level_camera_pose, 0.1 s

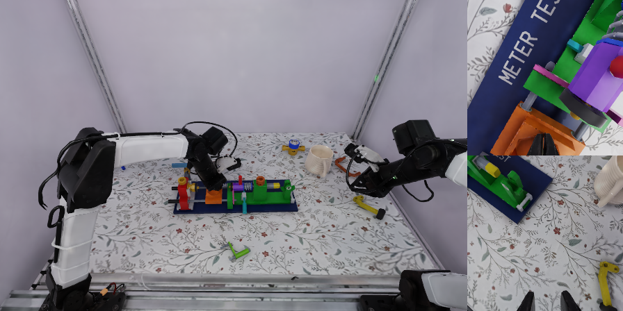R 340 478 430, -36 83 43, 78 1 63, 21. L -63 582 522, 26 95 18, 51 2 -86, 0. Camera 660, -1 64 77, 100 2 0
R585619357464583543578501563021 L484646381526595518551502414000

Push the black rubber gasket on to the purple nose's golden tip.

R592623358468588535575501567023 L483641379526595517551501414000
